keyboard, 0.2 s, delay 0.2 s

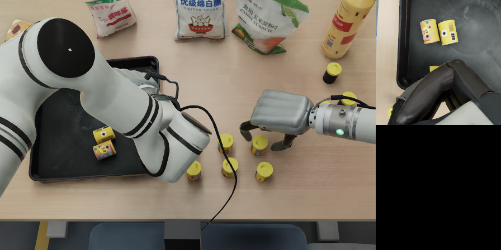R 127 820 310, -25 90 -36, -93 -12 35, 43, tips -21 91 125, -35 126 145, -32 75 86, -48 77 74, -62 75 62. L -133 776 350, -12 96 -24, -17 22 96, 26, tips 2 95 119, 20 121 143, 21 76 82, 37 80 72, 54 79 61. Camera 867, -3 92 39, 100 3 0

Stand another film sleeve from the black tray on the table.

R> d1 r1 z9 L> d21 f4 w2 i2 e3 l7 x1
